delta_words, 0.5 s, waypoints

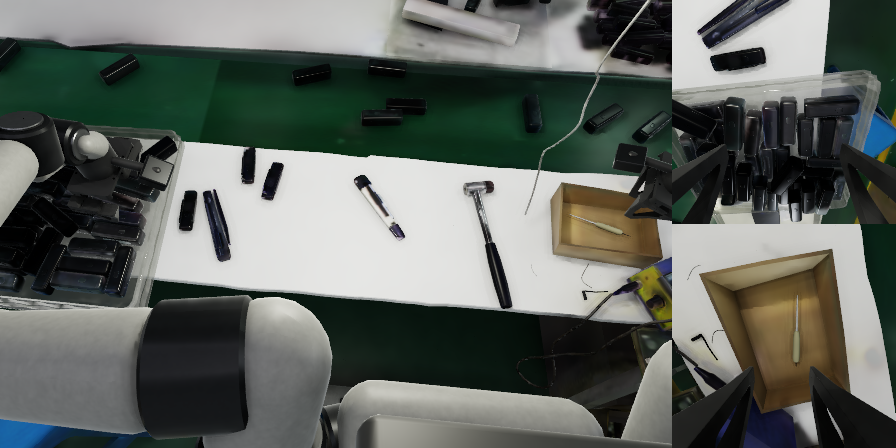R 542 736 407, -18 98 10, 42 -1 91, 44. L -362 677 394, -5 100 1, -14 0 -99, 89. Camera 878, 0 90 45, 100 0 0

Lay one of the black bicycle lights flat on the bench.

R left 8 up 13 near 16 tipnear 1 open 2 L left 1 tipaway 0
